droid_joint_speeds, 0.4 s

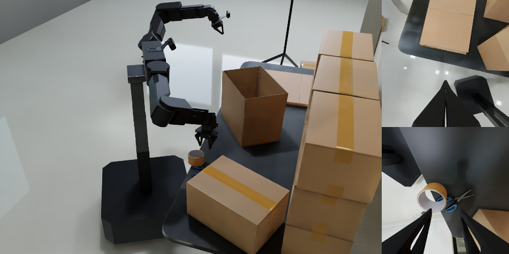R joints -87 93 116 -118 -66 17 70, 320 -433 113, -8 -11 -99, 73 -68 2, 55. L joints 127 -67 -116 92 103 8 -68, 600 398 405, 48 -12 -87, -25 -97 0, 0. Torso joints 78. Base. Camera -20 -1955 1297, 14 81 -56, 99 -17 0

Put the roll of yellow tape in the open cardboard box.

[0.03, -0.07, 0.03, 0.04, 0.06, 0.04, 0.00, 0.45, 0.00, 0.00, 0.00, 0.00, 0.00, 0.00, 0.00, 1.00, 0.000, 0.000, 0.000, 0.000]
